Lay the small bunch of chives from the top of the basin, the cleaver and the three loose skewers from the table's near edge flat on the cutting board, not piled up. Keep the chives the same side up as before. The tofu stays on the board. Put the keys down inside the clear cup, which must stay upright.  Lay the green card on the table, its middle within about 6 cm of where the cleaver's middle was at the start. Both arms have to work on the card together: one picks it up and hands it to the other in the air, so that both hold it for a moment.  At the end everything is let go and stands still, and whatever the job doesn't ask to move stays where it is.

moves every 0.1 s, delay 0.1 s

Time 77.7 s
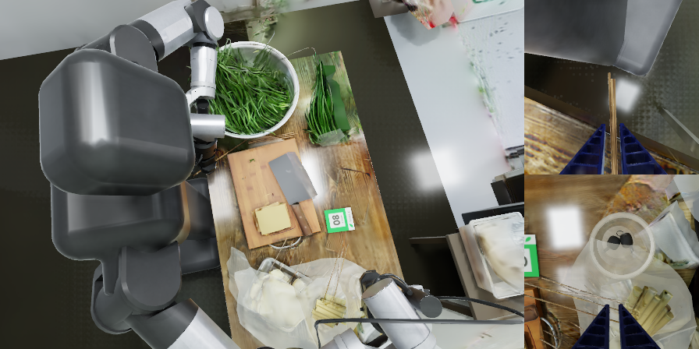C577 R574713223521598502515499401011e506644193 L447764319478595478441505581016e458668393

hold
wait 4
L499500499499499495500
L497501499499498489500
L492500498499498488500
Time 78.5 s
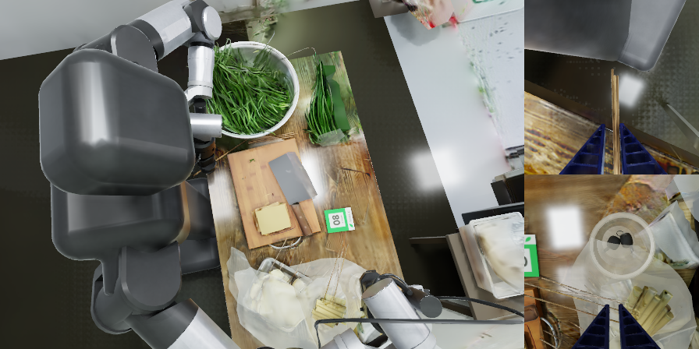C577 R574713223521598502515499401011e506644193 L448764319483596477441508580016e456668393

L491499497499498488500
L493502497499499493500e470510502
L493506497500500498500e478509499
L500505499
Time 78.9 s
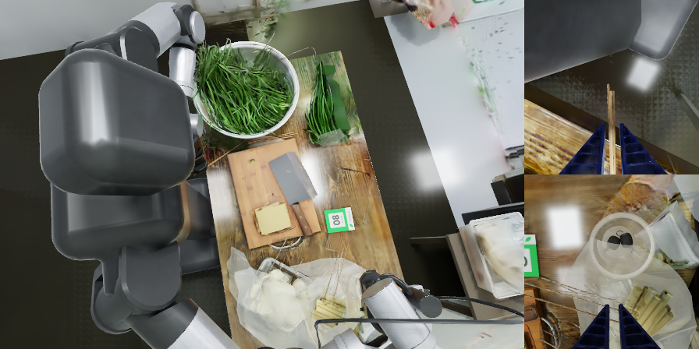C577 R574713223521598502515499401011e506644193 L445765318499597476441518579016e444673395

L500503500
hold
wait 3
L501500499499500499493
L500500499499500499493
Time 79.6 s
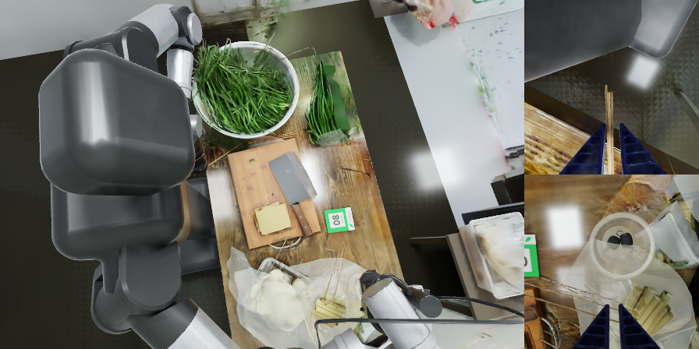C577 R574713223521598502515499401011e506644193 L445766318500597477441519579014e442674394

L499500501500500500491
L500500500500500500493
hold
hold
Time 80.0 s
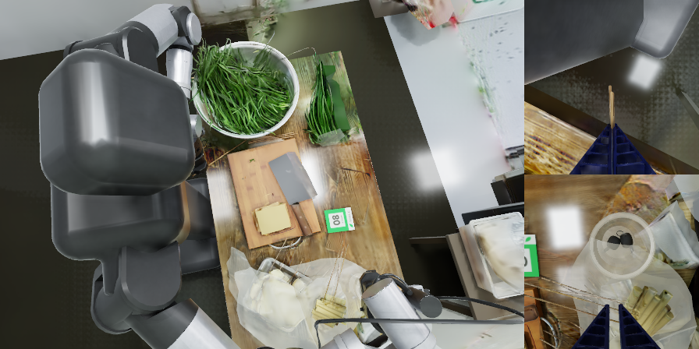C577 R574713223521598502515499401011e506644193 L445766318500597476441519579003e442674394

hold
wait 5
L500486499501501500498
L501472498502503499498
L514473496502506500498
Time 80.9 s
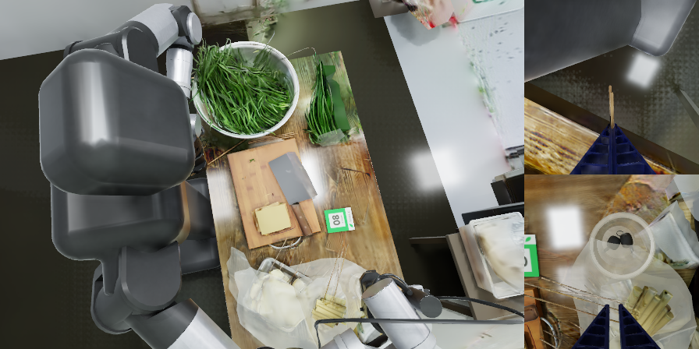C577 R574713223521598502515499401011e506644193 L445763318500598478442518579003e443673394

L525482498503507502499
L523491499502504500499
L509496498
Le496503499
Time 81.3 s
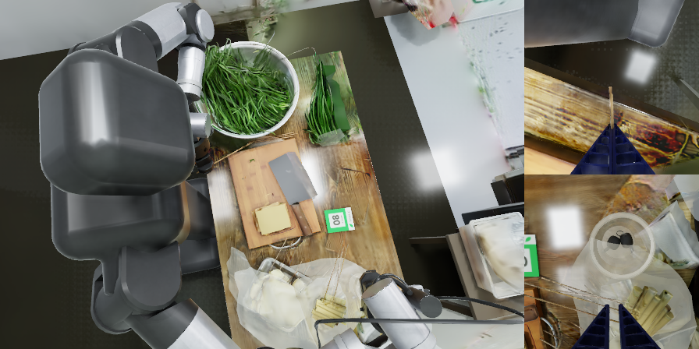C577 R574713223521598502515499401011e506644193 L452756318498598481447515584002e451672393

hold
hold
hold
hold
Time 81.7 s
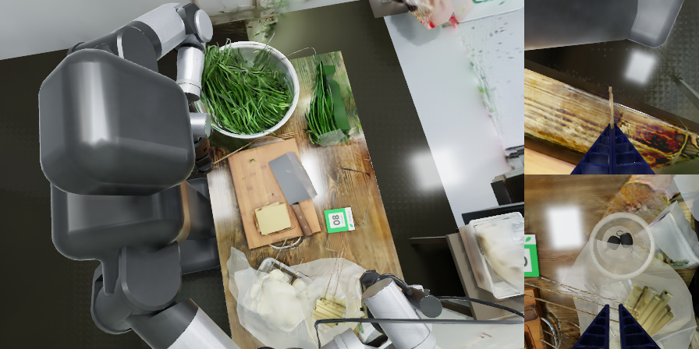C577 R574713223521598502515499401011e506644193 L452756318497598481447515584002e451672393

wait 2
L514501501500503500499
L528501503500507501499
L539501506502507500499
L539501507504505501499
L538501505509504503499
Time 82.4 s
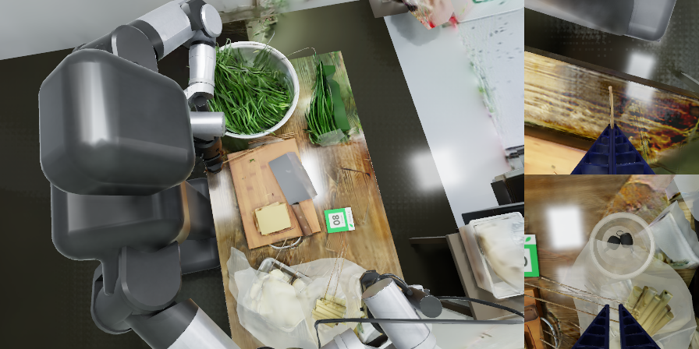C577 R574713223521598502515499401011e506644193 L459756319493598482454513588002e457669393

L537501506512503504499
L525500503508502502499
L521500505507501501499e527488484
L518500505508501503499e530485481
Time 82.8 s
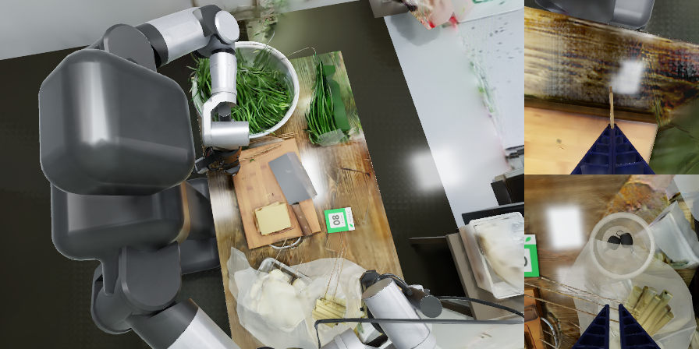C577 R574713223521598502515499401011e506644193 L472756321488599495458500591002e469667385

L523500505507502502499
L516501505506501502499
L511501503504500501499e517488488
L509502501502500501499e517485489
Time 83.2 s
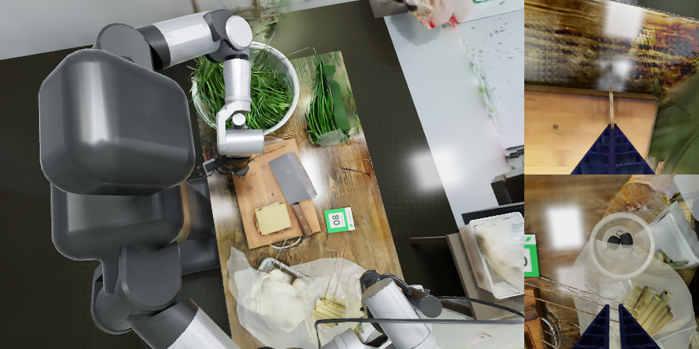C577 R574713223521598502515499401011e506644193 L478756322482598505461489591002e479663378

L509504503502500501499
L508505503502500502499
L507504502502500502499
L508504501502500502499e511491489
